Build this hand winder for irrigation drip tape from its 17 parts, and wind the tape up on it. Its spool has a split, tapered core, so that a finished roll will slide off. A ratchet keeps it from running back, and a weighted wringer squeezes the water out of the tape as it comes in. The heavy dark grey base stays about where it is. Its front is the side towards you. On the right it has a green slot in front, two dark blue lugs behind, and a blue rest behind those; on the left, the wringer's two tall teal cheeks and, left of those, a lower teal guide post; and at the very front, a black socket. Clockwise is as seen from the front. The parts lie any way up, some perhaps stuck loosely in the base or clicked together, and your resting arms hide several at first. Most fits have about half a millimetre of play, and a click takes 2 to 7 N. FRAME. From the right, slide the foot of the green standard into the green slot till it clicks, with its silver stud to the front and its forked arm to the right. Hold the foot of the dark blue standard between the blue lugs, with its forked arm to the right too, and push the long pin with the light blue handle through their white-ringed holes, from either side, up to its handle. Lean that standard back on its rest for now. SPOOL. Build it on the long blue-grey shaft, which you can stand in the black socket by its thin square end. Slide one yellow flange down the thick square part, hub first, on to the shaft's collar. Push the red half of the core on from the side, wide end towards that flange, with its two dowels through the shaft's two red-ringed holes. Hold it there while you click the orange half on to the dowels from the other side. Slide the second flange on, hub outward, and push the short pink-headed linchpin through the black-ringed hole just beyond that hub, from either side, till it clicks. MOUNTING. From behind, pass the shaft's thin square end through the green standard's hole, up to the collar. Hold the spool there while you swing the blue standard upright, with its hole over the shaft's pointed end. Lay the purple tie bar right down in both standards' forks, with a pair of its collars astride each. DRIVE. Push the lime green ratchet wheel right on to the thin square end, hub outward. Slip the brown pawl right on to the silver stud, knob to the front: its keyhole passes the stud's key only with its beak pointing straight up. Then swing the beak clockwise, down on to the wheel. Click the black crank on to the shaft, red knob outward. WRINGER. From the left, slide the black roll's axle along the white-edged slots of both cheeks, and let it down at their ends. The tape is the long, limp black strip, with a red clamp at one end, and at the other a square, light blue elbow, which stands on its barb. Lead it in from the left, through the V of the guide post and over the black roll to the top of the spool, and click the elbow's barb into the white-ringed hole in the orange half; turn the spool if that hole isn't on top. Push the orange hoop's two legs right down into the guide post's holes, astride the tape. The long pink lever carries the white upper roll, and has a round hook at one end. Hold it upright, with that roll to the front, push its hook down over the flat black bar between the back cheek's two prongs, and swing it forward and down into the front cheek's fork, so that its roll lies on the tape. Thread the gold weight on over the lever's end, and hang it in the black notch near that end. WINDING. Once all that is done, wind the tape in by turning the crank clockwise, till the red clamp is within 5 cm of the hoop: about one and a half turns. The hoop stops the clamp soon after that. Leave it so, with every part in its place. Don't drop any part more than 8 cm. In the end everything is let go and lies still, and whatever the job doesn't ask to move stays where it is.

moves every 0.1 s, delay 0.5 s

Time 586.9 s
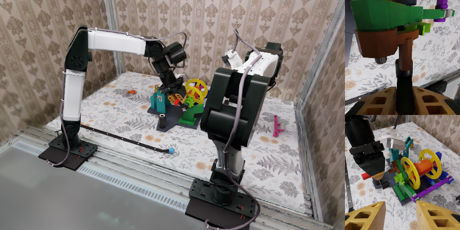C535 R543589417444544570579501562032 L513612425546588485583452472016

L501500502
L502500505500501501490
L502499505
L502500505
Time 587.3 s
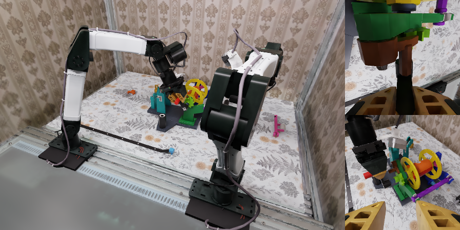C535 R543589417444544570579501562032 L513611426546588485583452472016

L500500504
L501500504
L501500506
L502500507
L502501508
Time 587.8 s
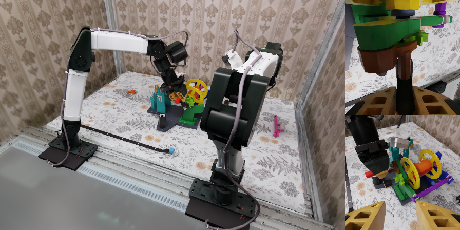C535 R543589417444544570579501562032 L514611427545588484583452471016

L504500510502499499490
L505500512503498499490
L507499514504498498490
L507499515504498498490
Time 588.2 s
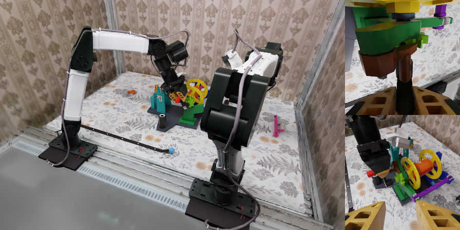C535 R543589417444544570579501562032 L514611428545588484583453471016

L507499517506497497490
L508499520507496497490
L508499520507496496490
L508498523508496496490
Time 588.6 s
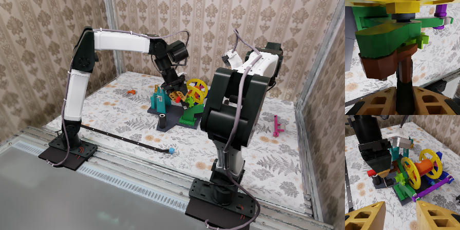C535 R543589417444544570579501562032 L514611428544588482583453471016

L509498525509495496490
L509498525509495496490
L509497528509495496490
L510497531510494495490
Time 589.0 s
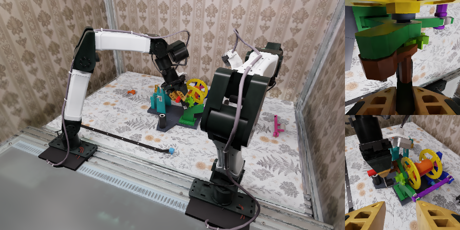C535 R543589417444544570579501562032 L514611429543588481583453471016

L510497531510494495490
L510497532511493495490
L509496532512493496490
L508496531512493496490
L508495531512493496490
L508495534513493496490
L508495534513493496490
L508494537514492496490
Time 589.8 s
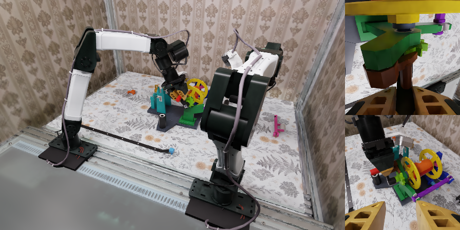C535 R543589417444544570579501562032 L514611431545588483583452471016

L509494540514491496490
L509494540514491496490
L509494543515491495490
L509493546517490495490
L509493546517490495490
L509492549517489495490
L510492552518489494490
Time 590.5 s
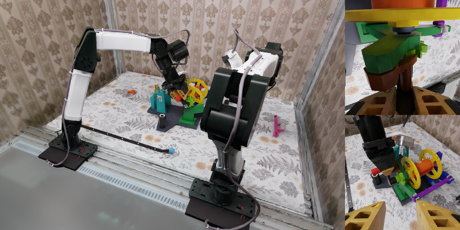C535 R543589417444544570579501562032 L515611431545588483583452471016

L510492552518489494490
L500500500500500500490
hold
L500500502
L500500504
L500500504501499500515
L500500504501499500515
L500500504501499500513
L500500502
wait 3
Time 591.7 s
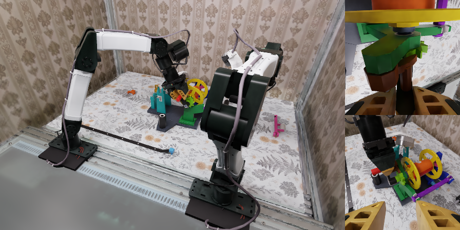C535 R543589417444544570579501562032 L515611431544588483583452471023

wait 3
L492488500
L484475500500501501500
L483469504
L483465509501500499500
L485474506
L487485500
L489489496
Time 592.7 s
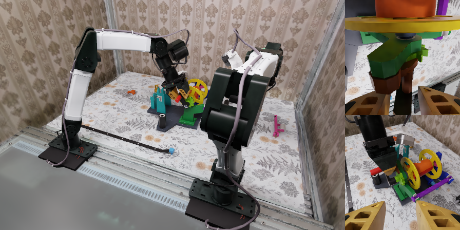C535 R543589417444544570579501562032 L514611432544588483584453472029

L492488496
L493487496
L494487497
L495487497
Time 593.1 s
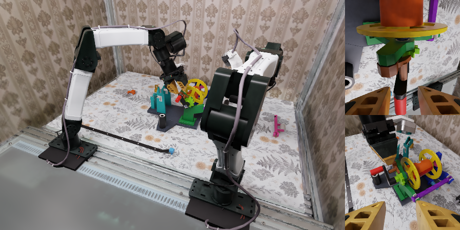C535 R543589417444544570579501562032 L512604435545588485583453472029

L496488498
L497490499
L499496499
hold
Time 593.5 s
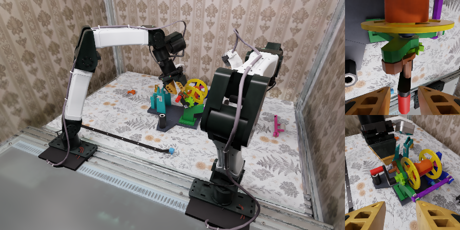C535 R543589417444544570579501562032 L511604435543589484584454472029

L501502500
L501502499
L501502499
L501502499
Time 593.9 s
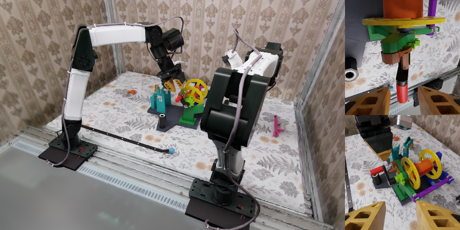C535 R543589417444544570579501562032 L510601434545588485583453471029

L501502499
L501502500
L501502500
L501502500
L501502500
L501502500
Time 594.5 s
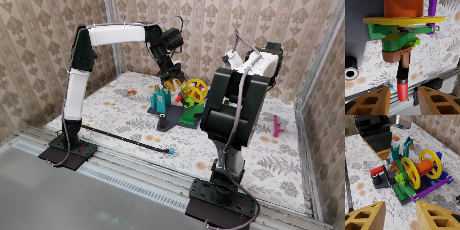C535 R543589417444544570579501562032 L509601434545588484583453471029

L501502500
L501502500
L501502500
L501502500
R501499493498499501500 L493489503501500500500
R501498486496498502500 L485477505502501500500
R501497485496498503500 L484476505
R506492485498498500500 L481470509508504496500
R512488486500499497500 L477467510512507492500
R510488488 L480468508512506491500
R514499495499500496500 L477474506513507491500
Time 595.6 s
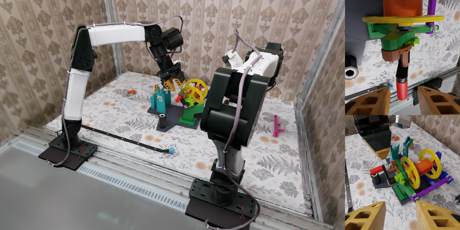C535 R544589417444544570579501562031 L509600434545588484583452471029

R518510502496501495500 L478487504514509492500
R525515507494502494500 L480497504514509493500
R524521513493504493500 L483496507516509491500
R521525518493505492500 L485492509517509488500
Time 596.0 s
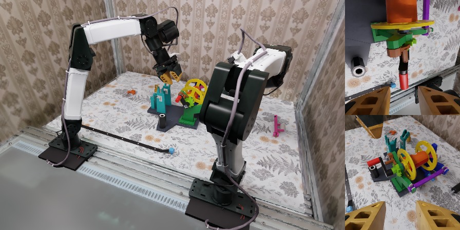C535 R550589414447548570580500560031 L505592438548587487580451466029

R519528521493506492500 L485489509518510487500
R512523516494505495500 L492489509515508489500
R512526519493507496500 L493489508516508489500
R513528522493509495500 L492492507516509489500
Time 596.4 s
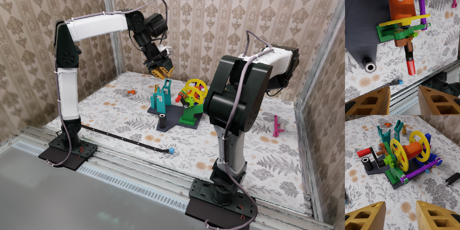C535 R556594415450553569581501558031 L497589438552585491575450456029

R513531525493510495500 L486494507516509489500
R515535527493512495500 L484489508518510487500
R517534530495514494500 L485487507519511486500
R516529529496514494500 L487488506518511487500
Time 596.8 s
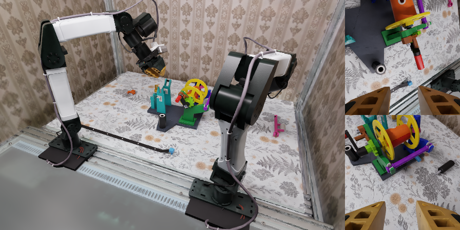C535 R562602419458561568584498554031 L491588439558582497567450445029

R516528531498516494500 L487489506519512487500
R517527533500518494500 L485490506520513486500
R515522529501516495500 L488491505518512488500
R515522531502518495500 L486489504520513486500
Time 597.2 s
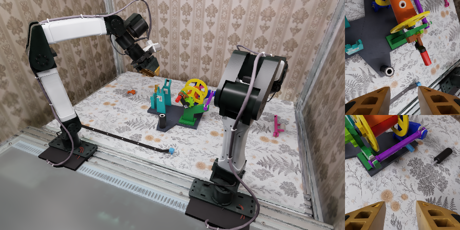C535 R565613425467568566588498547031 L485588440563578502559453434029

R515521535504520494500 L485488505522515485500
R511524536505522495500 L479491504523516484500
R509525535506524496500 L478488504525517484500
R509518531509523496500 L478489502524518484500
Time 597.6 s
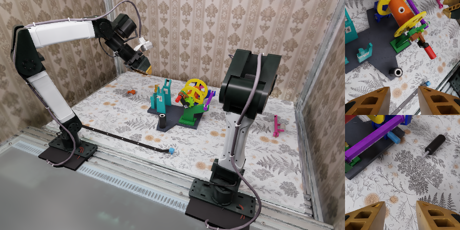C535 R569624432478572566593496536031 L478588442569572506549459424029

R509511529511523497500 L477491501524518485500
R509503526512520497500 L480494500522517487500
R508500524512519498500 L484495499520516488500
R507498521512516498500 L490495498518514489500
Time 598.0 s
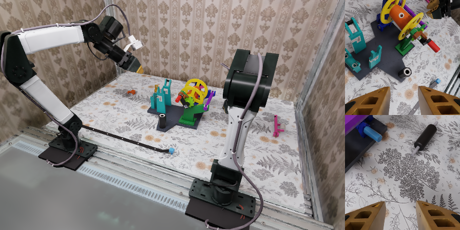C535 R570634440492574567598492520031 L469587444577563509538467413029

R505498518511515499500 L492496498515512491500
R504497516511514499500 L495496498513509493500
R503496515510513499500 L496496500511507494500
R502495514511512500500 L498498498507505495500
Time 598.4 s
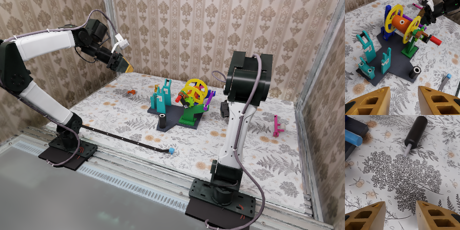C535 R571641445506571570599490502031 L460586447585552511525480405029

R502495513511512500500 L500500497505504496500
R501495512510511500500 L501501496503503497500
R501495511510511500500 L502501496503503497500
R501494511510510500500 L501501497503502498500
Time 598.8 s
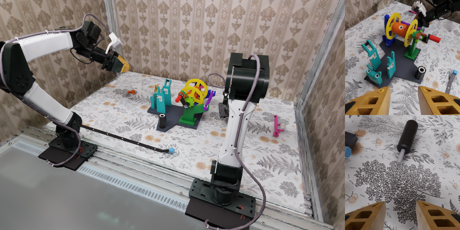C535 R571643448514566574599490490031 L457585449588546510516490402029

R501495510510510501500 L501501497502502498500
R501494509510510501500 L501500498502501498500
R500493509510509501500
R500492510511509500500
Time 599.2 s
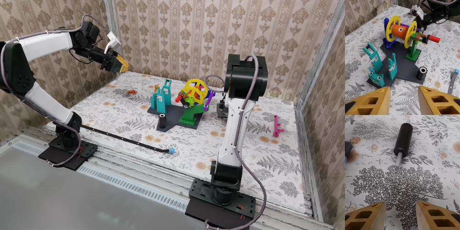C535 R570645450520562576598492481031 L456585449589544510514493401029

R500493510511509500500
R501493512511508501500
R501491513511508501500
R502492514510507501500
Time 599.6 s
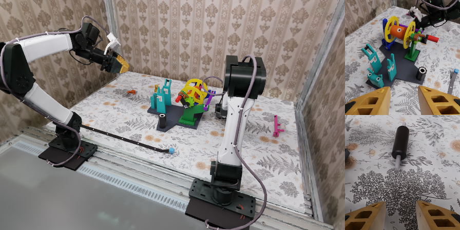C535 R570645451524559577596495473031 L456585448590543509513494401029

R502493514509506500500
R502495514507505500500
R502496514506504500500
R501495514506503499500
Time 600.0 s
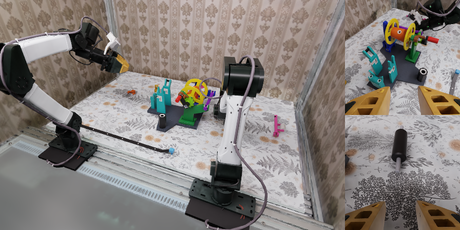C535 R569646453528555579595498468031 L457585448591541509512496401029

R501492514506503499500
R501487515507503499500
R501485515507503499500
R501484515507502498500
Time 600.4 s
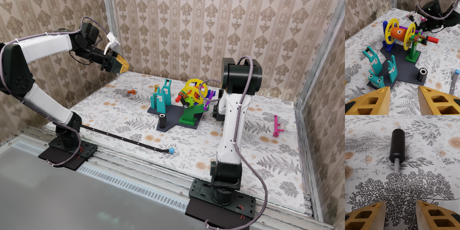C535 R569648454530554579593500464031 L457585448591541509512496401029

R501485514507502498500
R500486513507502498500
R501487511506502499500
R501492507504501499500
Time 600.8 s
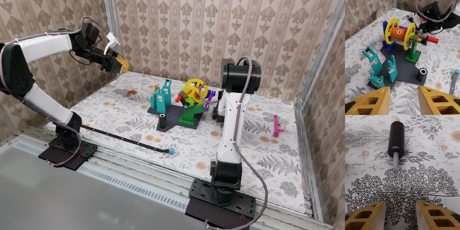C535 R569651454530555578593501463031 L457585448591541509512496401029

R502496503
hold
hold
hold
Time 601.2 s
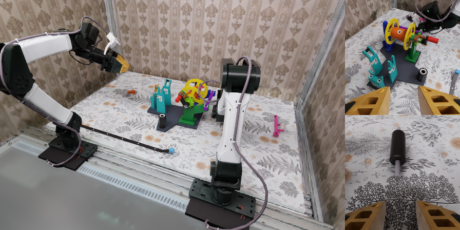C535 R569648456531551580593501463031 L457585448591541509512496401029

hold
R500502502
R500502505
R501502507
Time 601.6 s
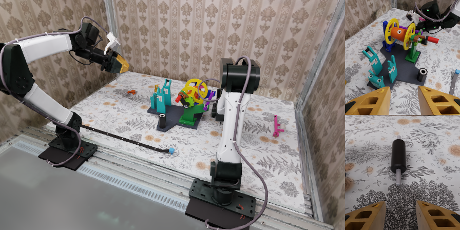C535 R570647458533549581592502462031 L457585448591541509512496401029

R501502508
R501504508
R500505506
R500504506
R501503506
R501502506500499501500
R501503506
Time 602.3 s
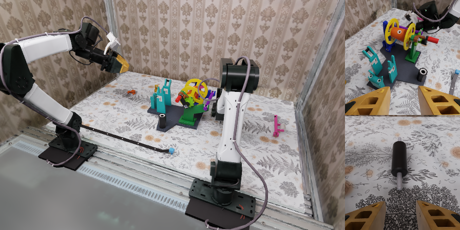C535 R570647460533548581592502462031 L457585448591541509512495401029

R501505506
R501505505
R502505505
R502505505
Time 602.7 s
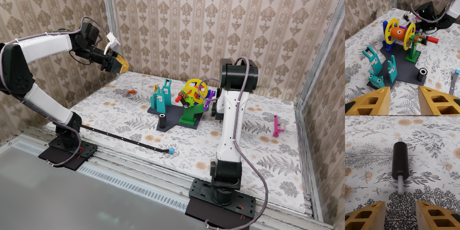C535 R570648463533548581592502462031 L457585448591541509512495401029

R503504506
R503504506
R503504506
R502503506
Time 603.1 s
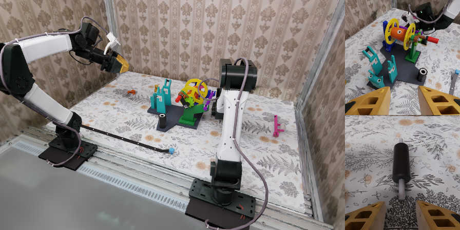C535 R571649465533549581592502462031 L457585448591541509512495401029

R502502507
R503501508501499500500
R503501507
R503505504
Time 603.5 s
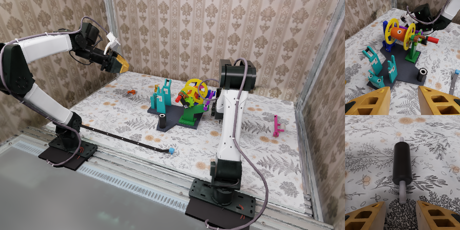C535 R571651466533549581592502462031 L457585448591541509512495401029

R503508502
R503508501499499501500
R503505500
R503501501
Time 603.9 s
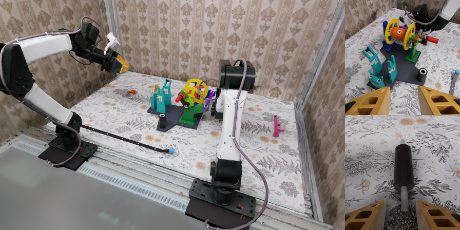C535 R571651469533548581592502462031 L457585448591541509512495401029

R503500501
R503501500
R502501500
R502502499
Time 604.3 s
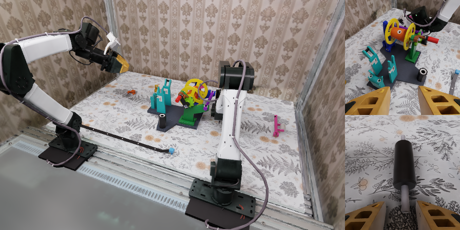C535 R571654469533549581592502462031 L457585448591541509512495401029

R502502499
R501502499
R500501500
hold
hold
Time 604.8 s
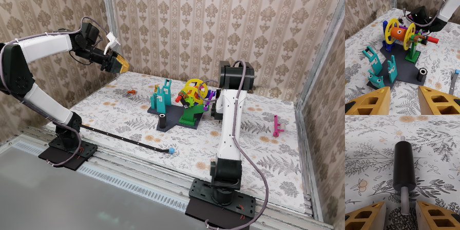C535 R572653469533549581592502462031 L457585448591541509512495401029

R500501500499500500468
R500501500499500499468
R500501500499500499488
R500501499499500499493
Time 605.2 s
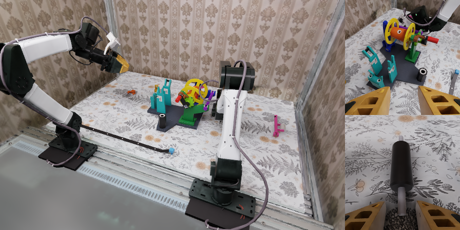C535 R572654469532549581592502462031 L457585448591542509512495401029

R500501499499500500493
R500501499499500500493
hold
hold
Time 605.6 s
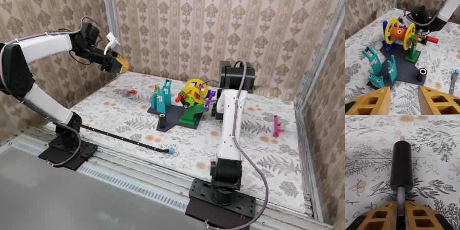C535 R572654470532549581593503462007 L457585448591542509512495401029

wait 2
L493499495498502501500
L486498490495503501500
L479491492497504500500
L478481495501505498500
L487478505504510496500
L496482511505515495500
L510490518504519495500
L518497521503521495500
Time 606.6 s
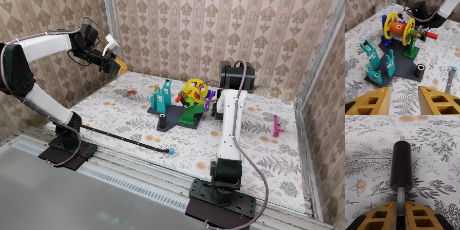C535 R572654470532549581593502462007 L453587447589545509514491401029

L520500519503519495500
L520495514505517494500
L517492508505514493500
L515492506504511493500
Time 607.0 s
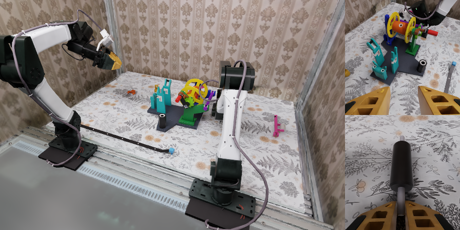C535 R572654470532549581593502462007 L449583452589546505509493401029

R499500498 L511491501502508494500
R498499498498499500493 L508489498501506494500
R499494493497499500493 L506488496500504494500
R501489487495499501493 L506488496500503494500
